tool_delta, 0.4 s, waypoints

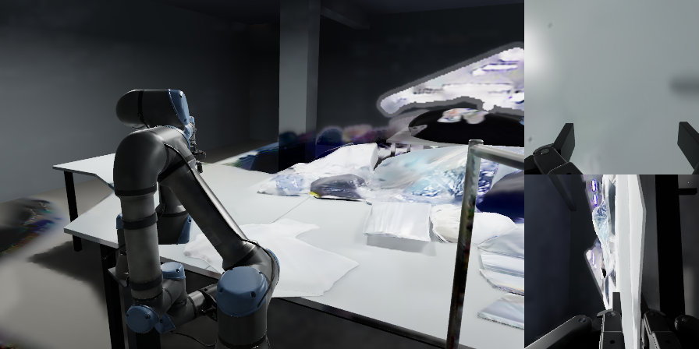R -58 666 1140, 75 0 66, 0 100 0, 14. L -350 483 1729, 0 100 0, -68 0 -73, 88. Camera 674, 0 24 97, 100 0 0

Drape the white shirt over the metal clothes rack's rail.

R501495501500500500486 L500500500500500500500
